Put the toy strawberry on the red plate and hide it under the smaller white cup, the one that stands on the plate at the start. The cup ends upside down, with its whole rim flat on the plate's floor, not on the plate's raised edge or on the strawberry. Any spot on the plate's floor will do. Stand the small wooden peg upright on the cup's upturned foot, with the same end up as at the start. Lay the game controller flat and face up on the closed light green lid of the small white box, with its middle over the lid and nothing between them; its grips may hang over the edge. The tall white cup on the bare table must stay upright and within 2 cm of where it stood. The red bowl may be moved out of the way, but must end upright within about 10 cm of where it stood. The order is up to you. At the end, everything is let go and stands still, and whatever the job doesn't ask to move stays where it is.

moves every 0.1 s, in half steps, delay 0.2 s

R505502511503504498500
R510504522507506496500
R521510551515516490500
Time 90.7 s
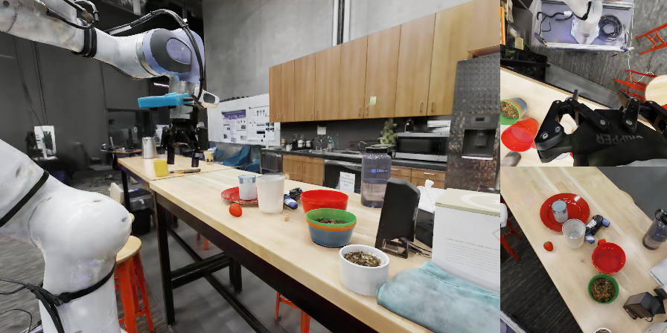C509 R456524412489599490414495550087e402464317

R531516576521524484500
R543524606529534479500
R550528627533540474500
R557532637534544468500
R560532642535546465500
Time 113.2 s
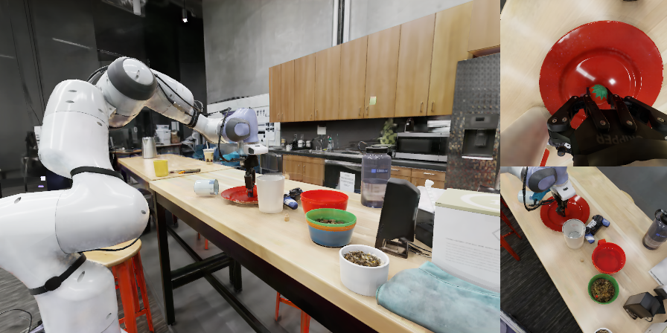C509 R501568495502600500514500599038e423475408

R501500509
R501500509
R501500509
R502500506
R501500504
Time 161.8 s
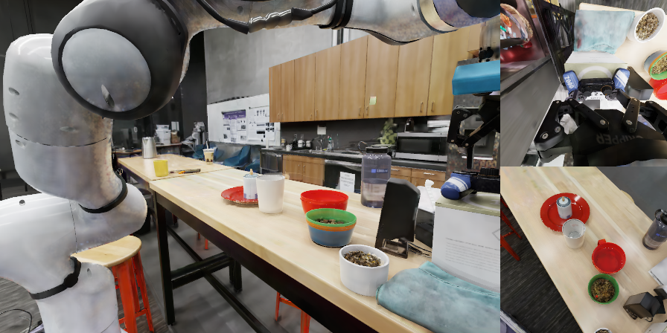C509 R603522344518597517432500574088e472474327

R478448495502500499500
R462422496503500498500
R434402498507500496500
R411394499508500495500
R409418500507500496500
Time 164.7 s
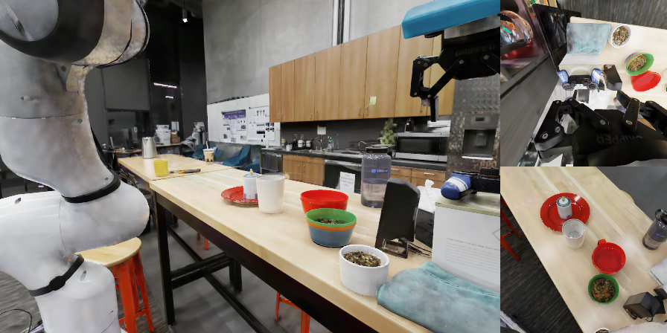C509 R588501345524595522432500573088e454462333

done
